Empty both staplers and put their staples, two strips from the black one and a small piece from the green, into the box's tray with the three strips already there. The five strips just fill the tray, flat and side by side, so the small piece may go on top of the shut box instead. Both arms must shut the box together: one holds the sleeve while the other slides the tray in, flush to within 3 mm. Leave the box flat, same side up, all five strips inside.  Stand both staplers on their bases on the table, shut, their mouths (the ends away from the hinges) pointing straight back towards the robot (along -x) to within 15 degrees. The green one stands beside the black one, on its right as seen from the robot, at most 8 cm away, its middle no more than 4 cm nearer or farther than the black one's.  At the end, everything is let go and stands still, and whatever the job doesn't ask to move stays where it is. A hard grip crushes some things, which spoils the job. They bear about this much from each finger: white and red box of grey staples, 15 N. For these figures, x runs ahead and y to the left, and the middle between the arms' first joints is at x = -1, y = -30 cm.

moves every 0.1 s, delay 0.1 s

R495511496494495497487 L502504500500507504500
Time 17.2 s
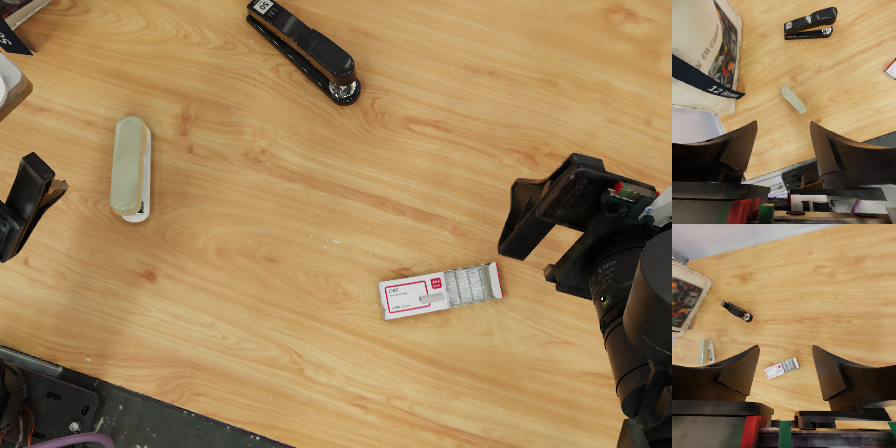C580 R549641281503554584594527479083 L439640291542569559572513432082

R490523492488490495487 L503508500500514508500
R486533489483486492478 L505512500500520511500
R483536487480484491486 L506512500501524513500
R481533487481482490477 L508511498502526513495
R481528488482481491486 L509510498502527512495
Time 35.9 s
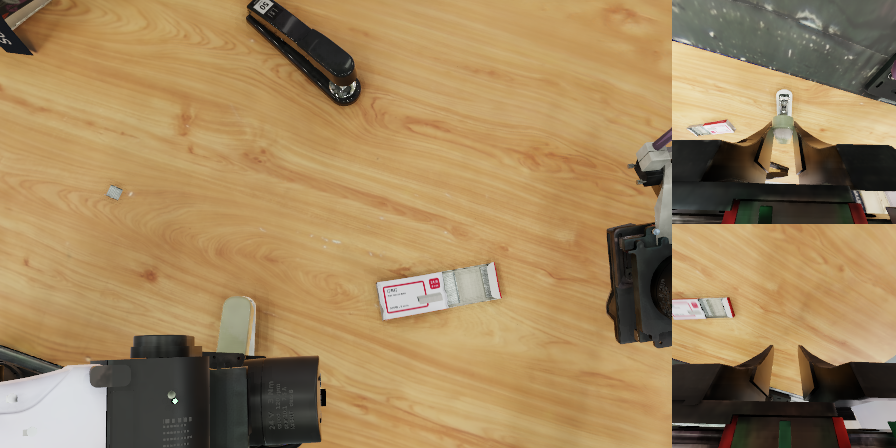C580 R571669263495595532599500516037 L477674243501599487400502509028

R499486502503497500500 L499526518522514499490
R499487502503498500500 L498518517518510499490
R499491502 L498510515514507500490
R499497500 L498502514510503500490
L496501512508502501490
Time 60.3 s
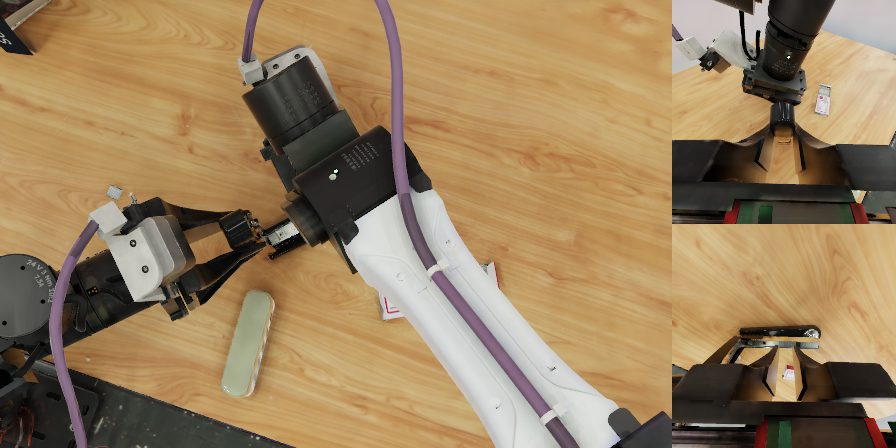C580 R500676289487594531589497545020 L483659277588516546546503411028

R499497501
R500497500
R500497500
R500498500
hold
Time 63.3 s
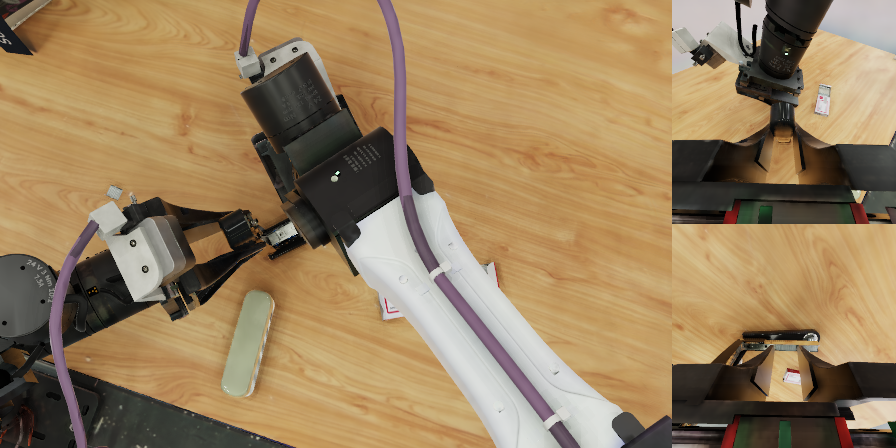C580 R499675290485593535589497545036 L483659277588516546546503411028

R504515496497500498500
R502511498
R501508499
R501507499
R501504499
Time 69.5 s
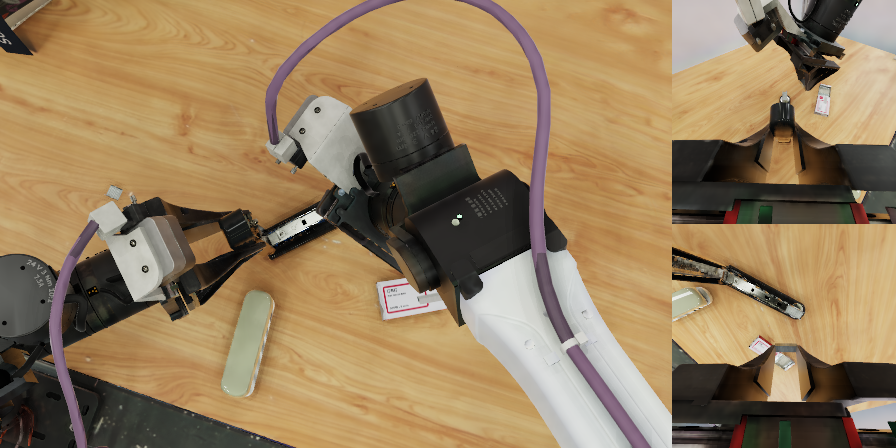C580 R516668282474592528554491584032 L483659277588516546546503411028

R523514480499467499490
R522514480499467499490
R522514479499467499490
R522516476498467499490
R522516473496467499490
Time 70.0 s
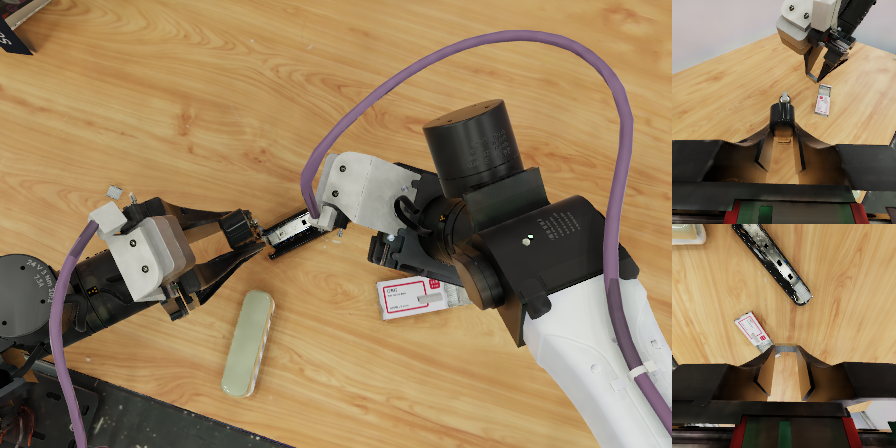C580 R525669278468592522523485596032 L483659277588516546546503411028

R521517473496467499490
R520518471495467499490
R516522470492473499490
R511523471490479499490
R507523473489485500490
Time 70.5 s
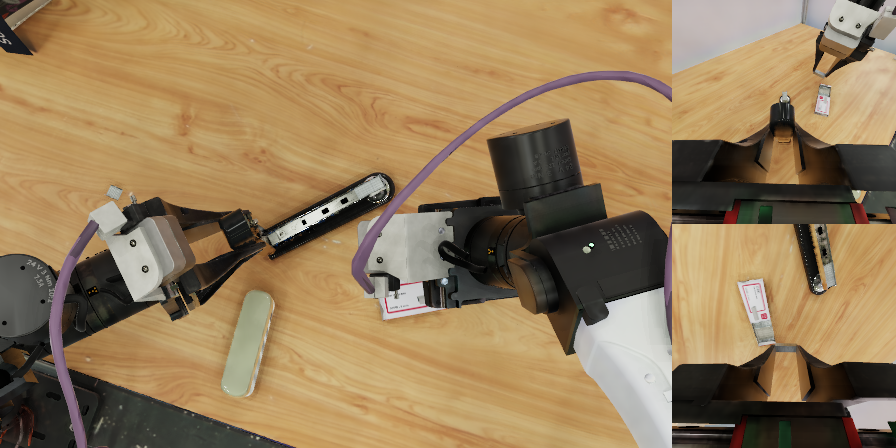C580 R533671275465593515492481598032 L483659277588516546546503411028

R504524474488490500490
R503526475486494500490
R502528475485496500490
R502530475484497500490
R502531476484498500490
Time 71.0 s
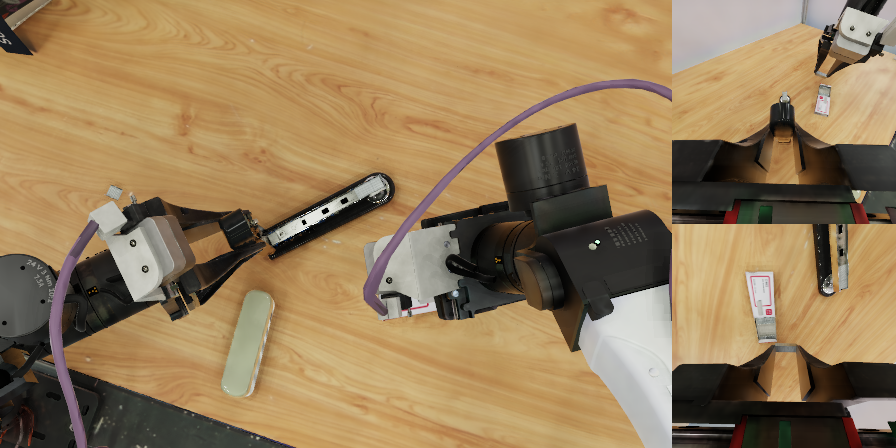C580 R534672274466593511482482597032 L483659277588516546546503411028

R501527477486498501490
R501524477487499501490
R501521478488499501490
R501521477487499501490
R501521477487499501490
R501520478487499501490
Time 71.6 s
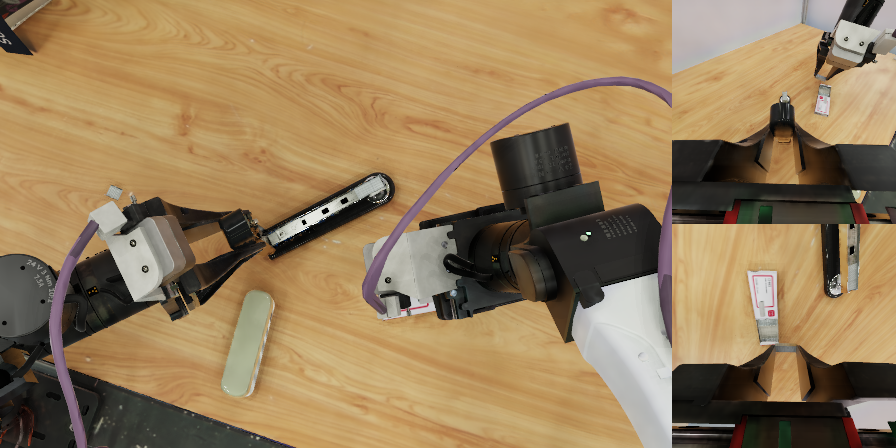C580 R534675273466594508482485597032 L483659277588516546546503411028

R502518480489499501490
R501511485492499501490
R500504492496499501490
R499500497
hold
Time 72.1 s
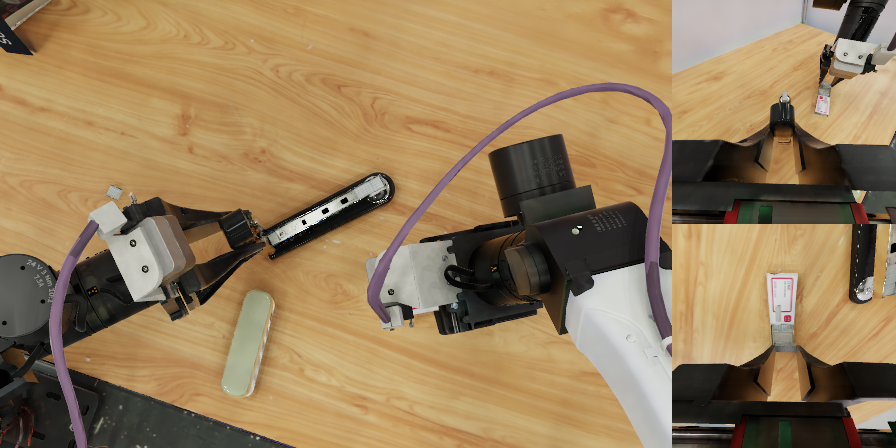C580 R535680268465594498481495598032 L483659277588516546546503411028

hold
hold
R500500502
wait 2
R500499502
R500499502
R500499502
R500499502
R500499502
R500499502
R500499502
R500499502
R500499502
hold
R499501501
R498504500499501499490
R498506500
R499508499498501498490
R500506500
R499505500499501499490
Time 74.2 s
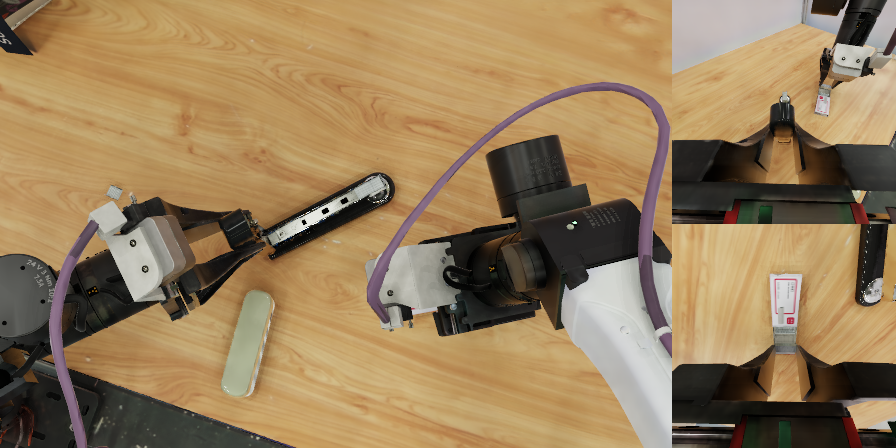C580 R535681267465594495480498598032 L483659277588516546546503411028

R499504501499501499490
R500504500
R500505500499501499490
R499504501
R499503501
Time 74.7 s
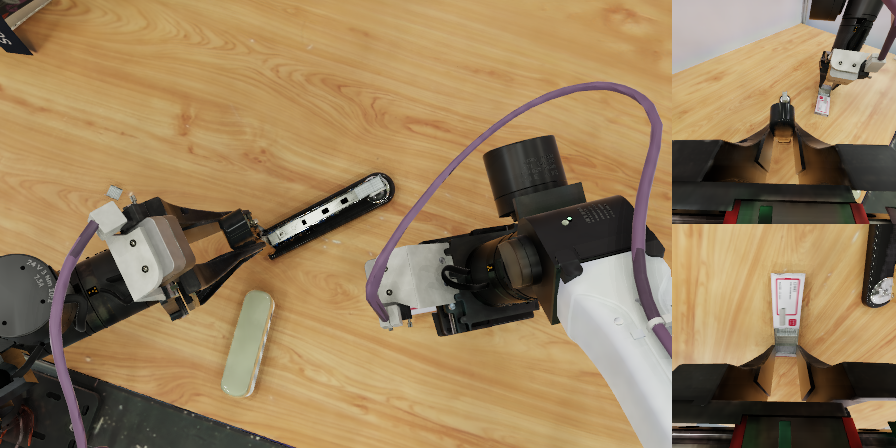C580 R535683266465594493480500598032 L483659277588516546546503411028

R499502501
hold
hold
hold
hold
hold
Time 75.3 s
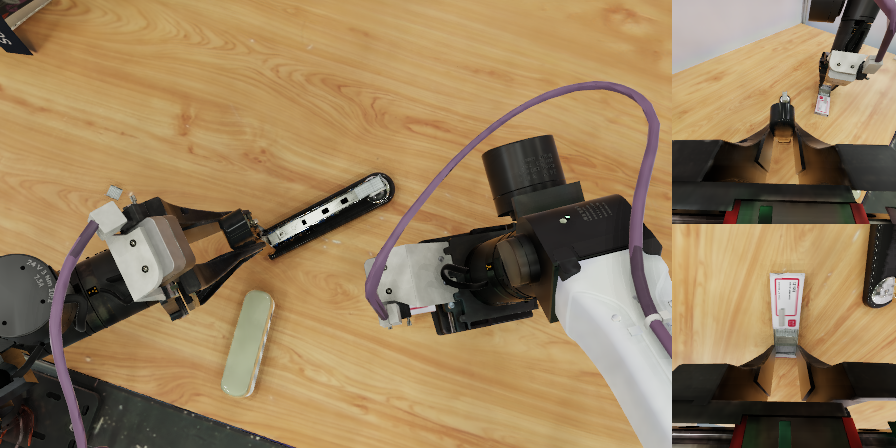C580 R535684267465594493481500598032 L483659277588516546546503411028

hold
hold
hold
hold
hold
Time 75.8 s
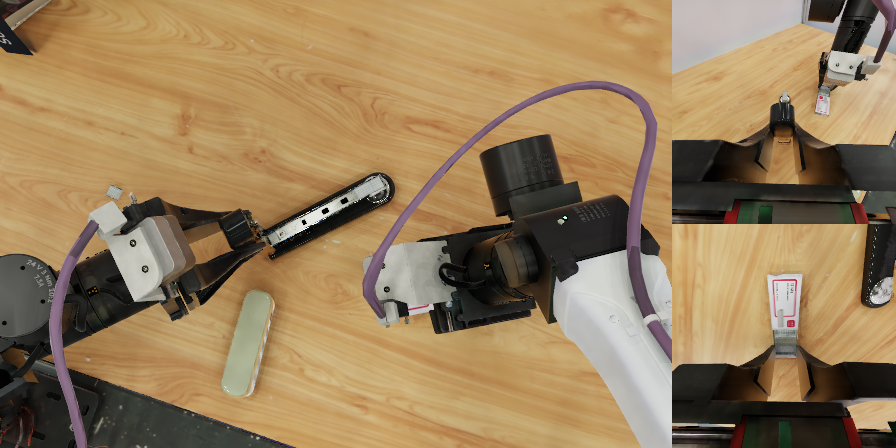C580 R534684267466594494482500598032 L483659277588516546546503411028

hold
R501500499499500499514
R501500499499500499509
R500500499499500500507
hold
hold
